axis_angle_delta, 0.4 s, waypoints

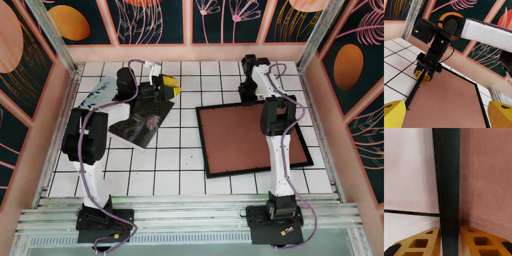R 497 -257 24, 3 1 -100, -99 -11 -3, 16. L 433 43 229, 17 -99 0, -86 -15 48, 70. Camera -165 1 948, 50 -1 -87, -2 -100 0

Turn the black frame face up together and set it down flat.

right position: 0.7 0.4 9.0; rotation: 0.13 -0.99 0.00 14.4; gripper: 0.0
left position: -0.1 0.0 0.0; rotation: 0.08 0.05 -1.00 0.4; gripper: 7.0
